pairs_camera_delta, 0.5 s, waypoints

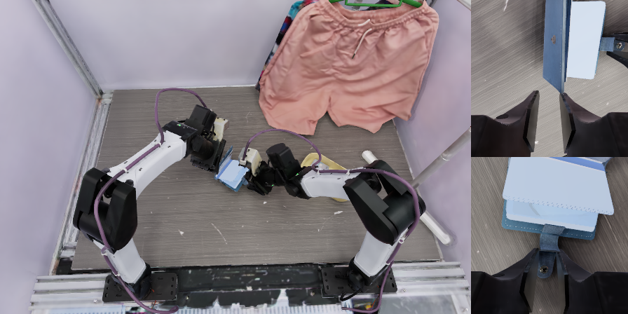R 51 87 961, -70 6 71, 39 -80 46, 22. L -71 34 907, 31 21 93, 90 26 -36, 24. Camera 904, -1 -49 -87

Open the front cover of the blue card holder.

R: position x=+2 y=+4 z=+3 rotation rx=+0.1 ry=+0.2 rz=-1.2 grip=-22 | L: position x=+28 y=-32 z=+14 rotation rx=+4.3 ry=+2.4 rz=-1.1 grip=+1
